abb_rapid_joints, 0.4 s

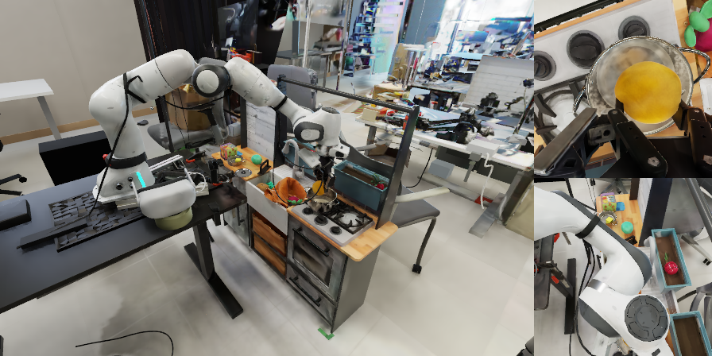R joints -23 67 -13 -64 16 130 -23, 653 -388 239, 2 0 -100, 26 96 1, 52. Camera -124 -1055 890, 50 69 -52, 81 -59 0
MoveAbsJ [-22.6,66.9,-13.0,-63.9,16.3,130.2,-22.7], vmax, fine, tool0;
g_MoveTo 52.2;

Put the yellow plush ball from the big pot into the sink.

MoveAbsJ [-14.0,54.2,-14.1,-86.5,16.9,141.6,-16.1], vmax, fine, tool0;
g_MoveTo 12.6;
